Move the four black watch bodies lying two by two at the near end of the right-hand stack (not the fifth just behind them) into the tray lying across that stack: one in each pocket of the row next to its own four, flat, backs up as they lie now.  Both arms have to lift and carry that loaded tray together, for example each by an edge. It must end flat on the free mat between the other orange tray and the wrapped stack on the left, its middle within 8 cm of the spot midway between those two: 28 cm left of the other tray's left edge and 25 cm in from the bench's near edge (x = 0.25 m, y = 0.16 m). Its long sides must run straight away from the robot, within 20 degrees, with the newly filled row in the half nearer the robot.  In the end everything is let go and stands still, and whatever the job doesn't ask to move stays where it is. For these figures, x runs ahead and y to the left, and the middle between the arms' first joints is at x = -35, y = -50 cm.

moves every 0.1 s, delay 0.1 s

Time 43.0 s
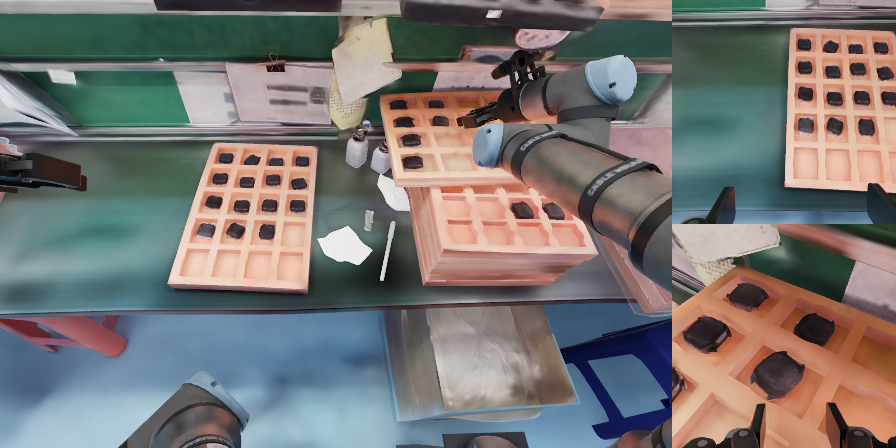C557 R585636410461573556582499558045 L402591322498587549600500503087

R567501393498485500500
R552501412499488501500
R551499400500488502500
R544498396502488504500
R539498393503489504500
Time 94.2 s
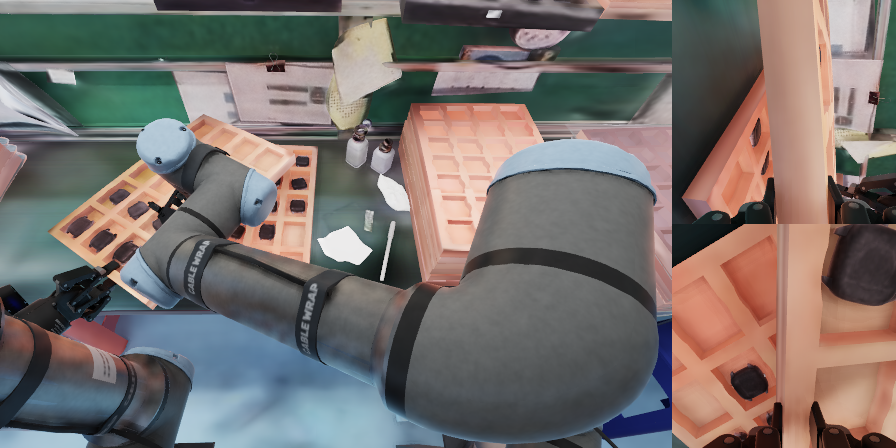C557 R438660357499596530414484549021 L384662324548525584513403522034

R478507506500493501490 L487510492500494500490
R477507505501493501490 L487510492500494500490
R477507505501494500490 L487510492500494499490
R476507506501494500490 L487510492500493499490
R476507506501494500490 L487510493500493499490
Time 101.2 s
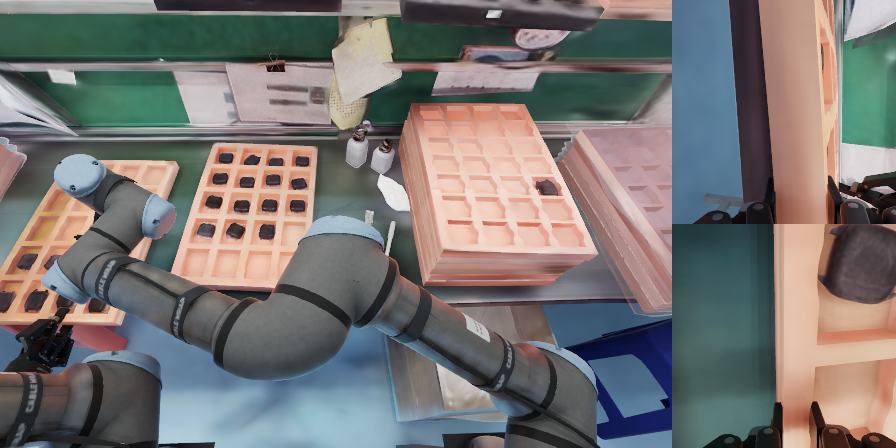C557 R375689365484595526401483501021 L345692310501525597501403525034

R501502501
R501502501
R501502501
R501501501
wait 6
R501502501500499500515 L501501500500500500532
R501502501500499500515 L501501500500500500532
R501501501500499500515 L501501500500500500532
R501501501500500500515 L500500500500500500533
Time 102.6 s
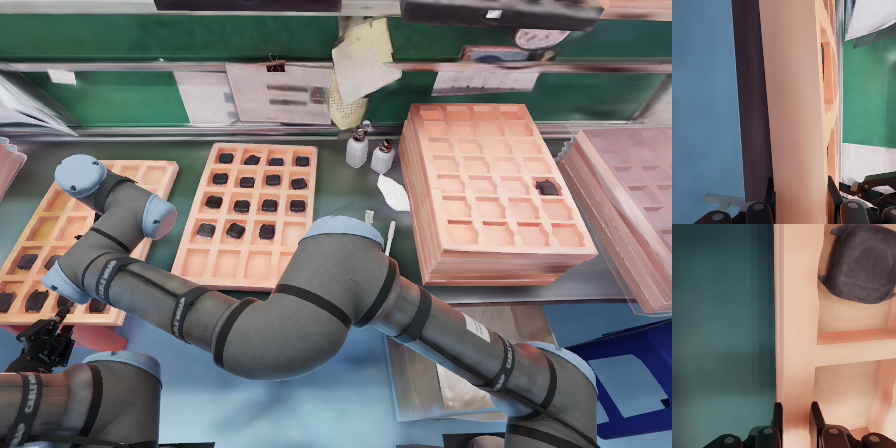C557 R375689365484595526401483501023 L345693310501525597501403525038

R502501500500500500512 L500500500500500500529
L500500500500500499514
hold
R500497500
R500491499 L500498495
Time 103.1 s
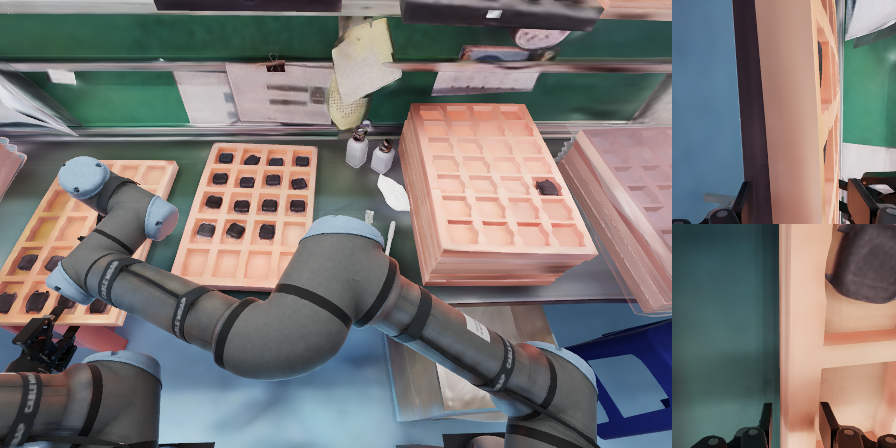C557 R375690365484595526401483501036 L345693310501525597500403525066

R501487498 L500497490
R501489498 L499497490
R502488497 L499497488
R502487496 L499496487
R502487495 L499496487
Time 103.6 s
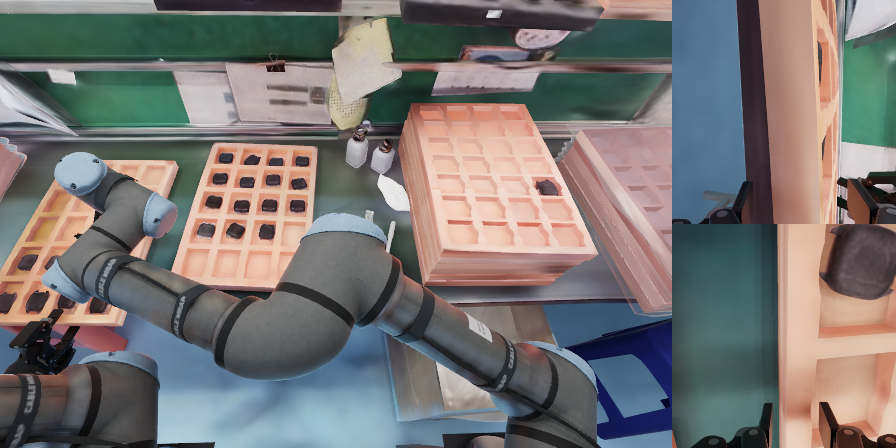C557 R376687365484595526401483501036 L345692307501525597499403525066

R502486495 L499496487
R502487495 L499496487
R502488496 L499497488
R502489496 L499497489
R502490496 L499497490
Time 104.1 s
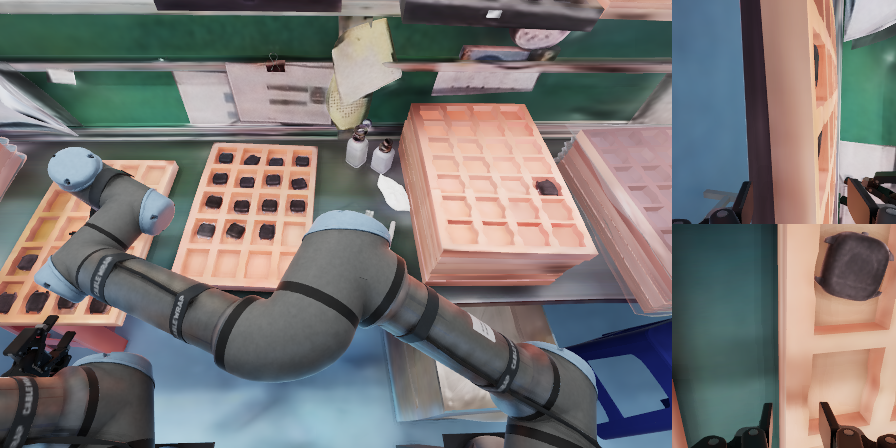C557 R376682364484595526401483501036 L345691304501525597499403525066

R501491497 L499498491
R501492497 L499498492
R501493497 L499498493
R501494497 L499498493
R501494498 L499498494
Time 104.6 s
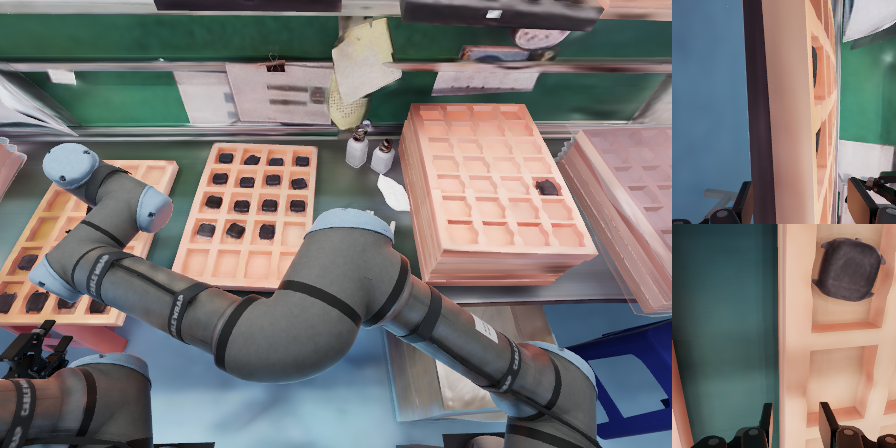C557 R377680363484595526401483501036 L345690301501525597499403525066

R501495498 L499498494
R501495498 L499499495
R501496498 L499499495
R501496498 L499499496
R501496498 L499499496
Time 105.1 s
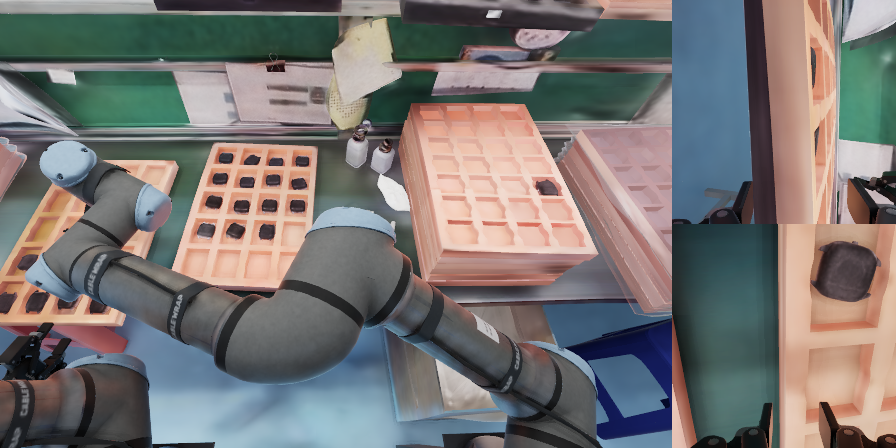C557 R377678363484595526401483501036 L345690300501525597499403525066

R500496498 L499499496
R500497499 L499499496
R500497499 L499499496
R500496499 L499499496
R500496499 L499499496
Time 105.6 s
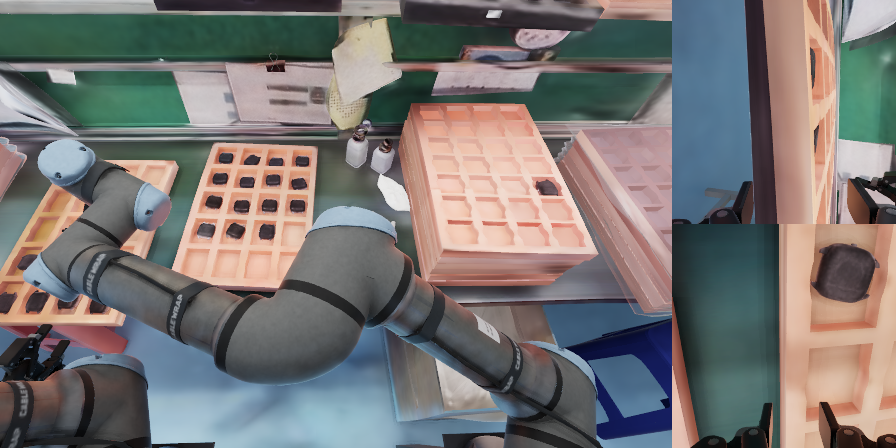C557 R377677362484595526401483501036 L345690299501525597499403525066

R500495498 L499499496
R500496498 L499499496
R500497499 L499499497
L499499498
hold
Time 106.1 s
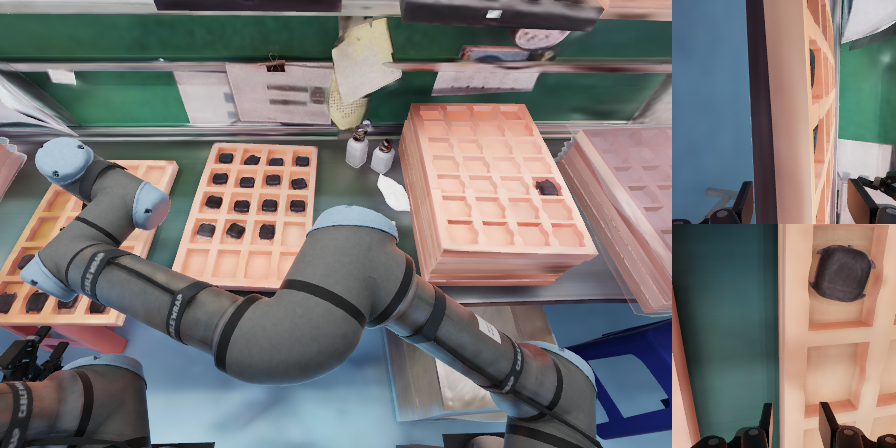C557 R377676362484595526401483501036 L345690298501525597499403525066

hold
hold
hold
hold
hold
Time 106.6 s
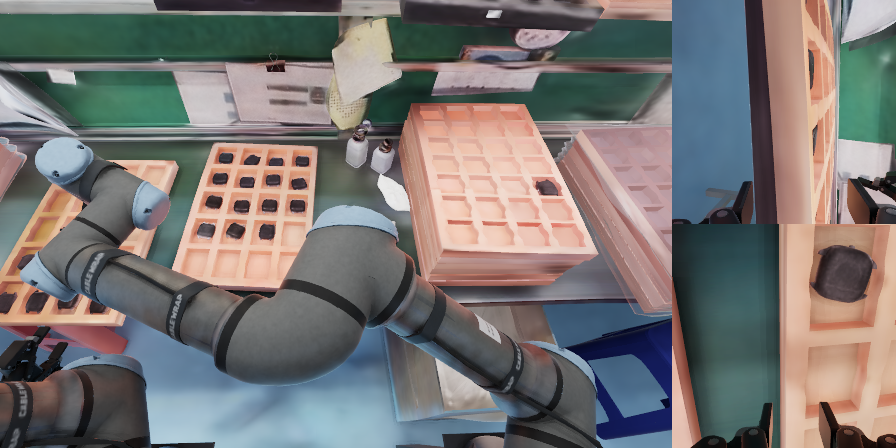C557 R377676362484595526401483501036 L345689298501525597500403525066

hold
hold
hold
hold
hold
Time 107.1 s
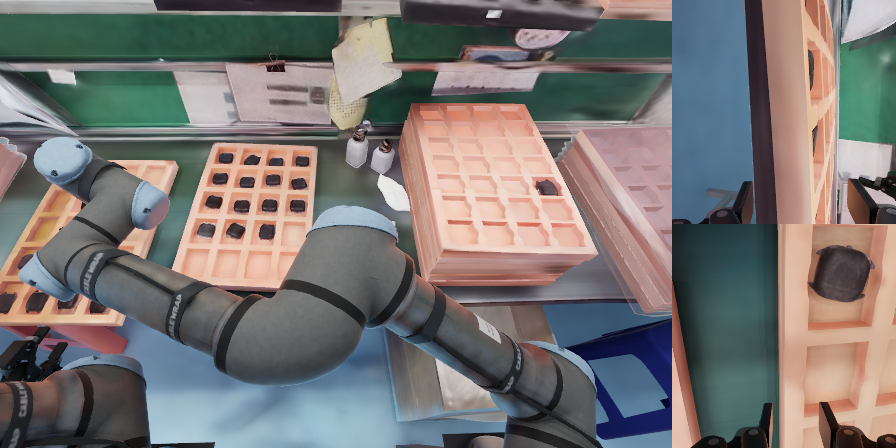C557 R377676362484595526401483501036 L345689298501525597500403525066

hold
hold
hold
hold
hold
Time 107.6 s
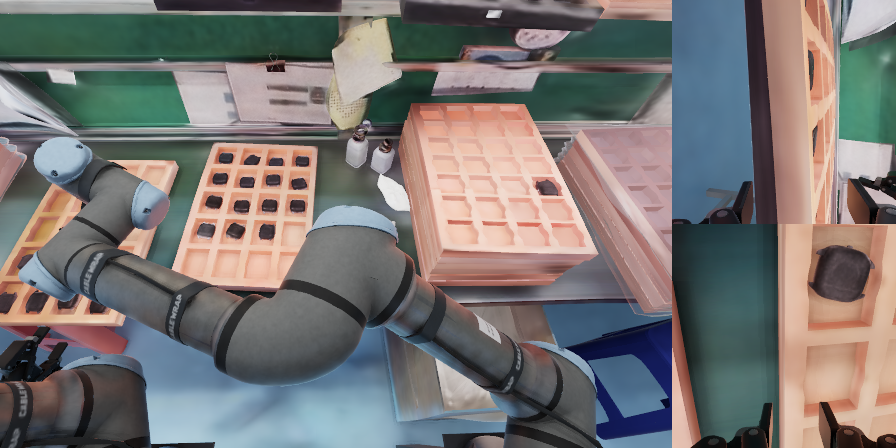C557 R377676362484595526401483501036 L345689298501525597500403525066

done
